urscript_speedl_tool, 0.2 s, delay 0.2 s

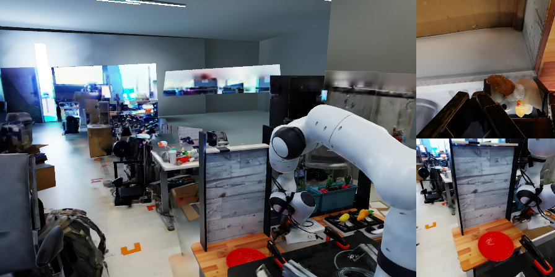R 352 752 1133, -16 84 51, -97 -4 -24, 52. Camera 763, 0 22 98, 100 0 0

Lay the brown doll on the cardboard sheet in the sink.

speedl(in_tool([0.029, -0.055, -0.115, -0.05, 0.11, 0.04]), a=5)
rq_move(220)
